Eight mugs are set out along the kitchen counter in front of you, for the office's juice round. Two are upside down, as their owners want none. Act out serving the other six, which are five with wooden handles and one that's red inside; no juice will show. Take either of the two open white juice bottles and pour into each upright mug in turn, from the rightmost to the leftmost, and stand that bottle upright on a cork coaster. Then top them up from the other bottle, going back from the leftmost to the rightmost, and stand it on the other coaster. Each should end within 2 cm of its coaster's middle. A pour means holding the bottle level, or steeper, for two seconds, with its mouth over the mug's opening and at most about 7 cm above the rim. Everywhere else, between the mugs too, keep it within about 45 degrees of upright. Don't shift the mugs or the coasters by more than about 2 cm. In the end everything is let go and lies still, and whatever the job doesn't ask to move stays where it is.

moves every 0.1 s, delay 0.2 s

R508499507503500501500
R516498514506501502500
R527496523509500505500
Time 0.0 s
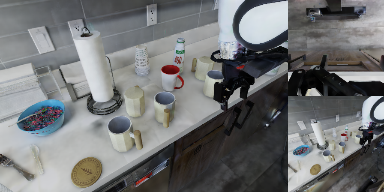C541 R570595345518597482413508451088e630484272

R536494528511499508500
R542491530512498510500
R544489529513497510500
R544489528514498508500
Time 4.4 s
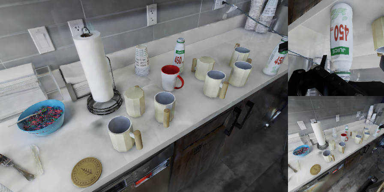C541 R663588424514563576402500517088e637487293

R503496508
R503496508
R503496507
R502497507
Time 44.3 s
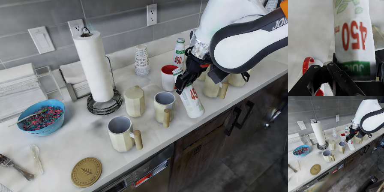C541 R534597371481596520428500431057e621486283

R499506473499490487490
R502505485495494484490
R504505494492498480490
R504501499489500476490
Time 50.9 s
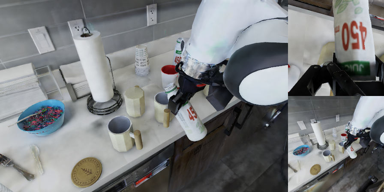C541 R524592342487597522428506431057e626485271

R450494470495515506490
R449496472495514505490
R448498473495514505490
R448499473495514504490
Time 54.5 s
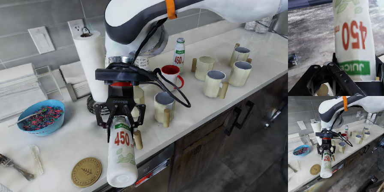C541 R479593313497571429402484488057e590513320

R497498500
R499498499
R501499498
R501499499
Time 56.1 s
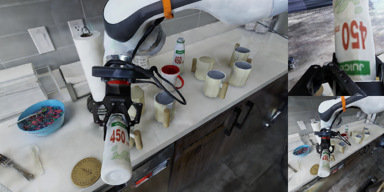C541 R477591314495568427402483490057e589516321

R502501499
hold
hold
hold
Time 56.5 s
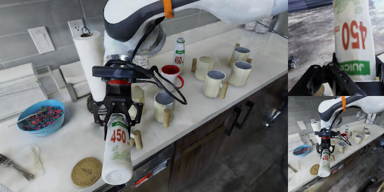C541 R478591314496569427402484490057e589515321

hold
hold
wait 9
R500504500505500501490
R500508500511500502490
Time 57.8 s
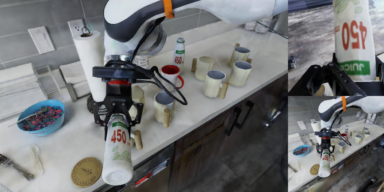C541 R478591314496569428402484490057e589515321

R501511499519499503490
R503513498525498503490
R505513498529498503490
R507512498530498503490
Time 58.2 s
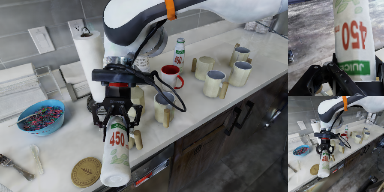C541 R476594314493575434402482490057e590512318

R509511501530499503490
R509510503530500503490
R509510505530501503490
R508509506530501502490
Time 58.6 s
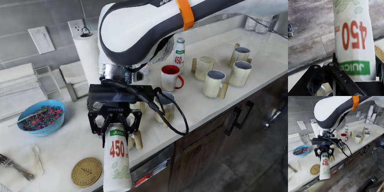C541 R475597313490590457403481483057e593504308

R507507506529501502490
R505505506529501503490
R503499506528501504490
R502494507528501504490
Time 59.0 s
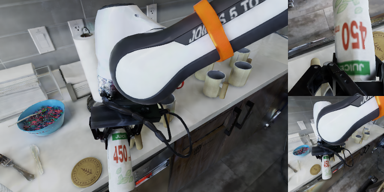C541 R476600315486598485404483478057e596497299

R500489505526497507490
R497487503524493510490
R494487500519488513490
R492489498515484514490
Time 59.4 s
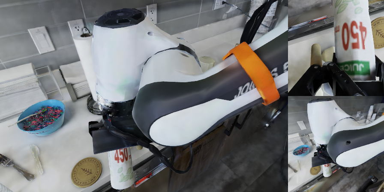C541 R476599318482598509405485474057e598494292

R491491497511482515490
R490493496509479514490
R489494495508477514490
R488495495508476513490
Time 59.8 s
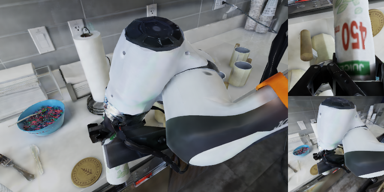C541 R472595318463590522413475456057e602491288

R486495495509475512490
R484495493510475512490
R481495491511475511490
R478496488511474511490
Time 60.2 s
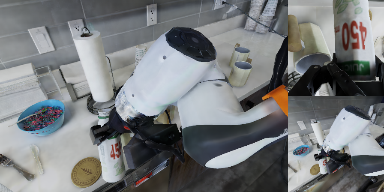C541 R469593317448583519427468439057e604491288

R475498487512474510490
R472499487512474509490
R469499487513474509490
R466498488513475508490
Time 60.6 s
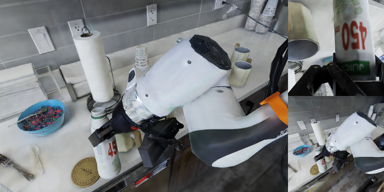C541 R465589316433573514450470419057e603492291

R462496489514475508490
R458495490515476507490
R453496489517477507490
R449497488518478506490
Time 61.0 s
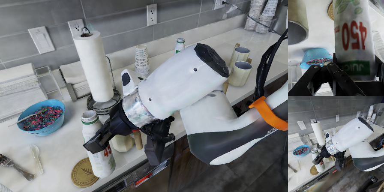C541 R460588313426567508472480406057e600494295

R457500490513483504490
R463511489508486503490
R469519493505488502490
R472523494503489502490
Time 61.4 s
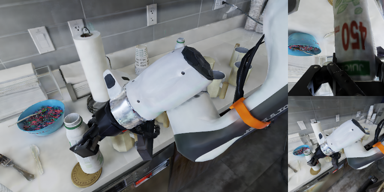C541 R452586311422563505490495401057e595498298

R476523494501491502490
R479520495500494502490
R482516496500495502490
R483514497500496502490
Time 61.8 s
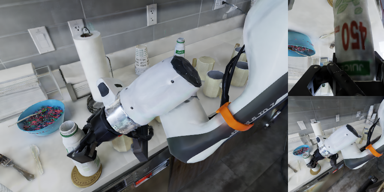C541 R449591310422563501497498400057e591501302

R484510496501497502490
R485510496501497502490
R485511495
R485512495
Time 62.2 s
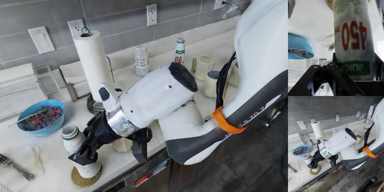C541 R448595311422562500499498400057e589503303

R485511495
R485509495
R485507496
R485505496
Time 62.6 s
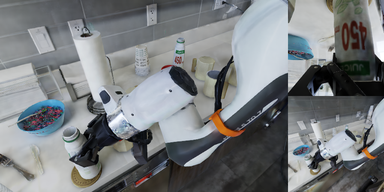C541 R448596311422562500499498400057e587504302

R485505496
R486505496
R490504497
R494503499
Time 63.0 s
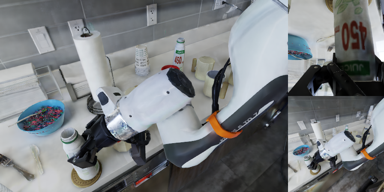C541 R446597310421562499500498400056e586505303

R498500501
hold
R503500500
R503500500
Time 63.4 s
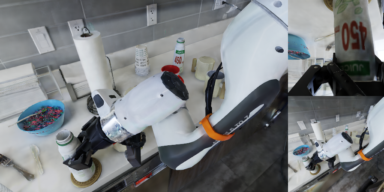C541 R443598309421561498501498400056e584507303

R503500500
R503500500500500499532
R503500500500500499532
R503500500500500499532
R503500500500500499524
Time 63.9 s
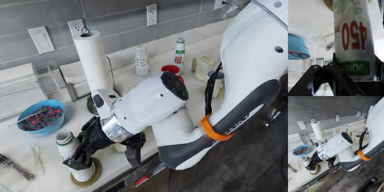C541 R443598309421561498501498400060e584507303

R503500500500500499515
R503500500500500499506
R503501500
R503502500
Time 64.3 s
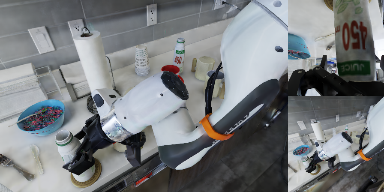C541 R443598310420560498501498400088e584507304

R503502499
R502501499
hold
hold
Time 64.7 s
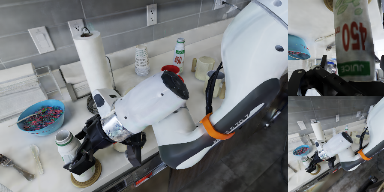C541 R444598310421561498501497400088e584507304

hold
R508493501
R515488501
R526480502
R535474503
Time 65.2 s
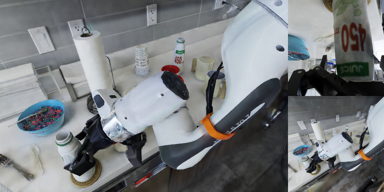C541 R444598309421561498501498400088e584507304

R541473508499503499500
R544474514499505499500
R544480522500508499500
R542486527500510499500
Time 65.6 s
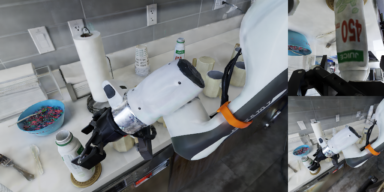C541 R452591311420561497502498400088e593502305

R539489529499511500500
R536488531499511501500
R534487534498512503500
R533487536498512503500
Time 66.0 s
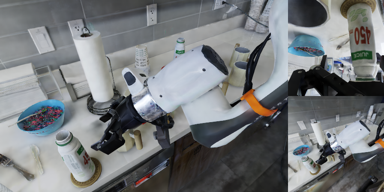C541 R462589318422563503496500400088e600496302

R532488536498512504500
R531488536498511504500
R530488536499510504500
R529488537499510504500
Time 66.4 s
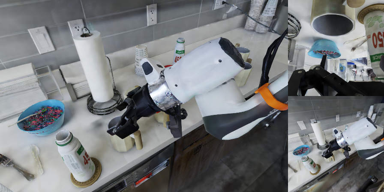C541 R473588330424563513484501401088e606493298

R528488537499510505500
R528487537499510505500
R528488536499510505500
R528488537500510504500
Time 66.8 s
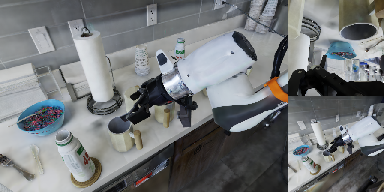C541 R482587342425563520474501403088e609491296

R528488537500510504500
R527488537500510505500
R527488538500509505500
R527488538501509505500
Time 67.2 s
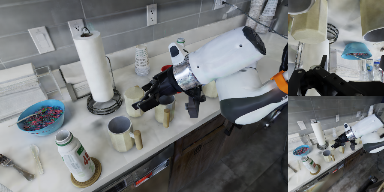C541 R491587353427563528465501406088e612490295

R527488538501509504500
R527489538501509504500
R527488538501509505500
R527489538501509505500
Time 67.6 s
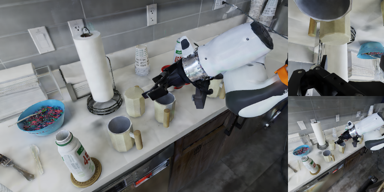C541 R500586364430562535456501410088e615489295

R526489538501509505500
R526489538501509504500
R526489539501509504500
R526489539501509504500
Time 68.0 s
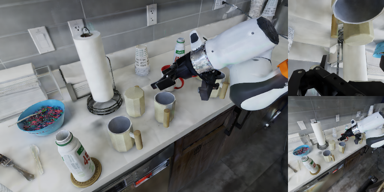C541 R508585376433562542448501415088e617489295

R525489540501509504500
R524489541501509505500
R523488542501509505500
R522488543502509505500
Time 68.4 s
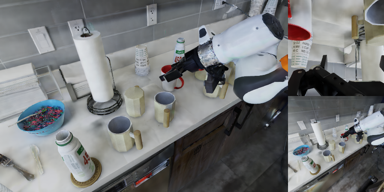C541 R518585386437562548441502420088e618489296

R520488544502509505500
R519489545502509505500
R519491546502509504500
R520493548501509504500
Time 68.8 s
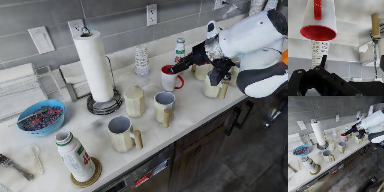C541 R526584395441561553434502425088e620489297

R520495549501509503500
R520497550501509503500
R519498551501509503500
R518499551501509503500
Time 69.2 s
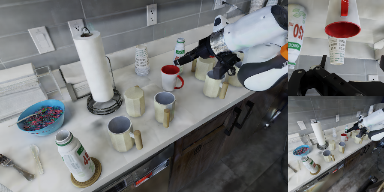C541 R535582406445560559427501431088e621489298

R518499552501509502500
R519500553501509502500
R518500554501509502500
R516501552501508502500
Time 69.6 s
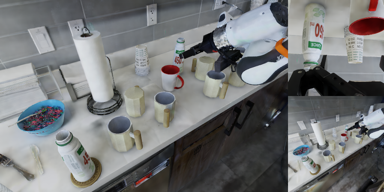C541 R543581417450559564421500438088e621490302

R510502542501506501500
R504504539501505501500
R500506536501504501500
R498506535502503501500
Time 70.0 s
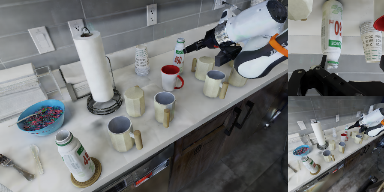C541 R550582429456559568416500446088e621492307

R497506533502503501500
R496505527
R493505524
R491505521
